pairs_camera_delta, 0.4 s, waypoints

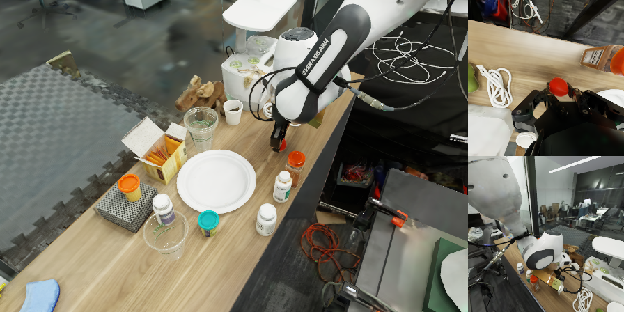R 131 -38 931, -1 64 76, -36 71 -60, 40. Camera 723, 0 -66 -75

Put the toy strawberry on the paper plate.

position x=+5 y=-4 z=-20 rotation rx=-1.1 ry=+0.5 rz=-0.2 grip=-40
